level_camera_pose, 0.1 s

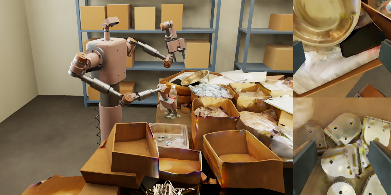R 213 843 1947, 39 86 33, 64 1 -77, 53. L 275 448 2166, 27 96 -8, -87 21 -44, 78. Camera 868, 0 34 94, 100 0 0
R553711737539586533564501423053 L569612791527596492413521456078

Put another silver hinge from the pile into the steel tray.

R553712737539586534565501424013
